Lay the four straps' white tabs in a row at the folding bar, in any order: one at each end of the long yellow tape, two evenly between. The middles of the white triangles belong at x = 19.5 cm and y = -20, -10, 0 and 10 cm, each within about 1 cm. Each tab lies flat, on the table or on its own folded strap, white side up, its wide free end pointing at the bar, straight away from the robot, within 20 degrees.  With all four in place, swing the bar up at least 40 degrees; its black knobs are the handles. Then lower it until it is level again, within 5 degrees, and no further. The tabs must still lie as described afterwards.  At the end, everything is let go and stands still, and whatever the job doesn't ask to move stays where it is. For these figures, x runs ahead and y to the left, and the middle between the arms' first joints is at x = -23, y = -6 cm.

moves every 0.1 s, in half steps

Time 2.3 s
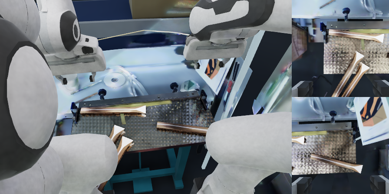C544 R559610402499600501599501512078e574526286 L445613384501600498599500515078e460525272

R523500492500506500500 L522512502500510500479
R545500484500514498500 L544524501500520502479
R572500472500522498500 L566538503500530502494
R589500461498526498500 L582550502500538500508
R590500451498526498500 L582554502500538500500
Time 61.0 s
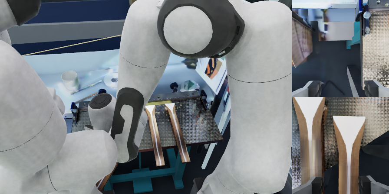C544 R471681355502600499592497462046e526534339 L403655372500600501599500513056e446519307

R522482478504502504500
R522482482504502506500
R517482487502502506500
R515482491502504506500
R513482493502504506500
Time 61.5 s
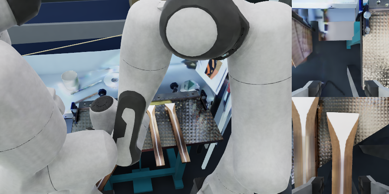C544 R472681353503600499593497462046e526533337 L403655372500600501599500513056e446519307

R511484493502504506500
R511484493502504506500
R511484493502504506500
R508486495502504504500
R506488496
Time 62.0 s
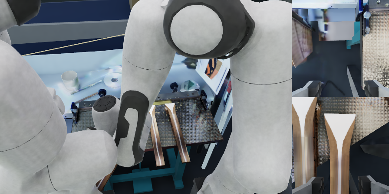C544 R474679352501600500592499461046e527532337 L403655372500600501599500513056e446519307

R502492496
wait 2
R498504498
R498504500
R498504500
R498504500
R498504500
R498504500
R498504500
R498504500
R498504500
R498504502
R498504502
R498504502
R498504502
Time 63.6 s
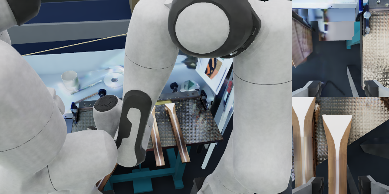C544 R474678352500600500592500461046e529531336 L403655372500600501599500513056e446519307

R496502502
R496502502
hold
hold
hold
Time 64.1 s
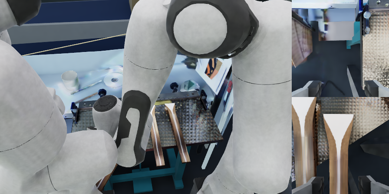C544 R474679352500600500592500461046e528532336 L403655372500600501599500513056e446519307

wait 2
R500516502
R500530504
R500530504
R500536504
R500536504
R498532504
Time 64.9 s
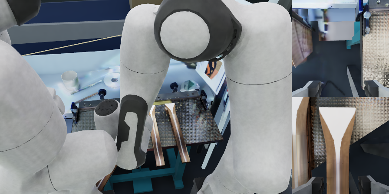C544 R474684352500600499592499461046e524535338 L403655372500600501599500513056e446519307

R498530504
R498526504
R498518504
R498516504
R498516504
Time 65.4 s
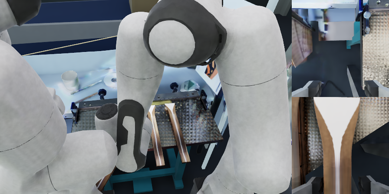C544 R474688352500600499592499461046e520538339 L403655372500600501599500513056e446519307

R498514504
R498514504
R500510504
R500506504
R500502506
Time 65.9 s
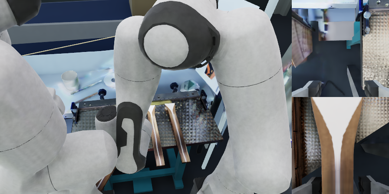C544 R474690352501600499592499461046e518540340 L403655372500600501599500513056e446519307

R500500506
R500498504
R500500502
hold
hold
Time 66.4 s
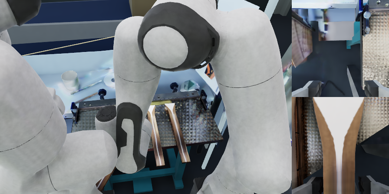C544 R473690352500600500592500461046e518540339 L403655372500600501599500513056e446519307

hold
hold
hold
R500500500500500500491
R500500500500500500491
R500500500500500500483
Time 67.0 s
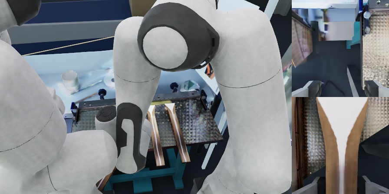C544 R473690352500600500592500461034e518540339 L403655372500600501599500513056e446519307

R500500500500500500485
R500500500500500500488
R500500500500500500491
R500500500500500500491
hold
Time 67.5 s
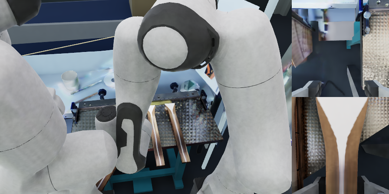C544 R473690352500600500592500461032e519539339 L403655372500600501599500513056e446519307

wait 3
R500488500
R500476500
R502444502
R502414504
R522388532500494500490
R544372558498490500490
R560366583498484498490
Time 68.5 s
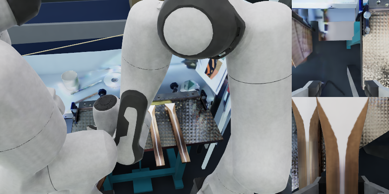C544 R473679357499600500593501463032e527533339 L403655372500600501599500513056e446519307

R567366598498482498490
R552384584500470498490
R535406563500460498490
R532438551498452498490
R536464549496448498490
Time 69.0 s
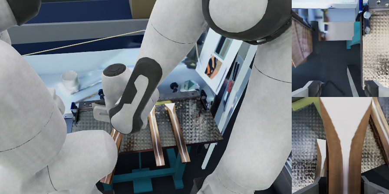C544 R479663374499600502598501482032e543525337 L403655372500600501599500513056e446519307

R543480560496446498490
R547486570494444498490
R539510571496454498490
R527530570496466498490
R512536549496478498490
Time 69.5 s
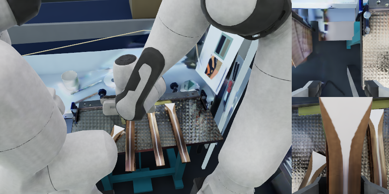C544 R486664386500600502600500509032e544526341 L403655372500600501599500513056e446519307

R499556544496484498490
R493570542496490500490
R491558533498492500490
R493560532498494500490
R494554530498494500490
